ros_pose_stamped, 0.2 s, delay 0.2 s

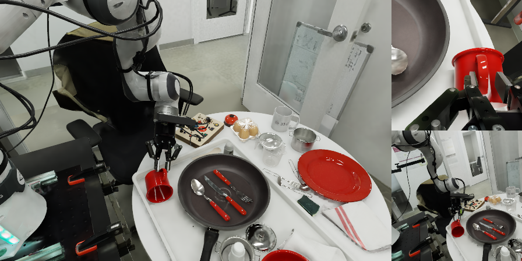R 389 107 102, -42 -68 -60, -90 22 39, 30. Camera 213 -458 751, 37 68 -64, 88 -48 0
pose: {position: {x: 0.3893, y: 0.1071, z: 0.1021}, orientation: {x: 0.616, y: -0.647, z: 0.115, w: 0.435}}
gripper: {position: 0.0300}

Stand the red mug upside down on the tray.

pose: {position: {x: 0.3880, y: 0.1068, z: 0.1042}, orientation: {x: 0.617, y: -0.648, z: 0.110, w: 0.433}}
gripper: {position: 0.0003}
